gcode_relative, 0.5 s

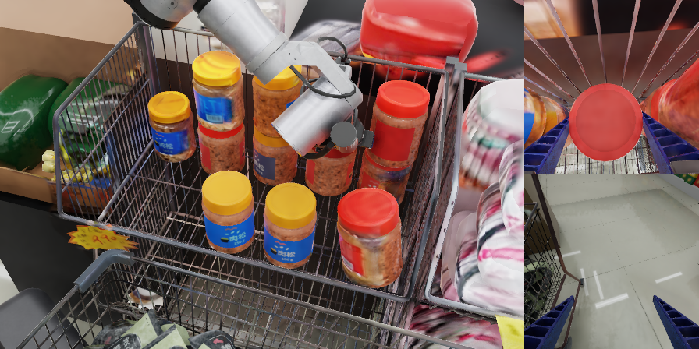R 441 -212 225, 81 14 -56, 17 -98 2, 103. L 133 716 118, -33 63 -70, 88 47 0, 88. Camera 593 70 792, -50 50 -71, 70 71 0

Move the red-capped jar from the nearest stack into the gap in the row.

T2 G91 G1 X0.8 Y-1.7 Z0.7 A-0.1 B0.0 C-0.2 S102.9
